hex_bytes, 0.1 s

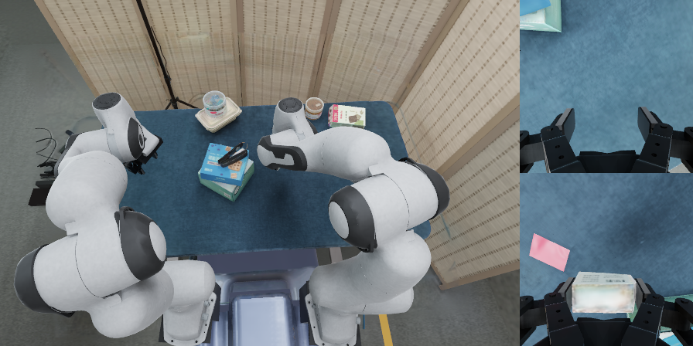R 87 1017 577, -1 100 0, -63 -1 -78, 57. L -384 933 518, 0 100 0, -47 0 -88, 62. Camera 1168, 1 89 46, 100 -1 0

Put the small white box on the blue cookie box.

7A188C7C07FE80D853CD0800800800800800800450
